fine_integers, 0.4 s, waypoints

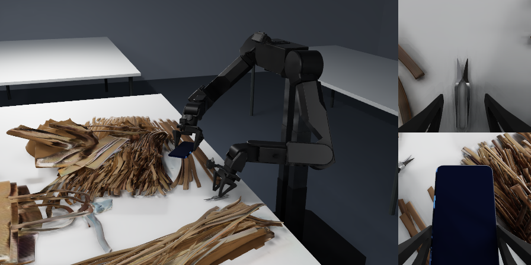R 440 11 127, 38 45 -81, 76 -65 0, 82. L 391 267 33, 50 3 -86, 3 -100 -1, 52. Camera 982 1691 839, -32 -88 -34, -94 34 0
43996,1062,12716,-25079,-11581,-8078,8210,39060,26671,3270,-30142,-484,-8145,5229

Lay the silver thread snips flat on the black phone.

43982,1062,12705,-25079,-11584,-8072,4142,38788,26983,1545,-30183,-464,-7987,5212
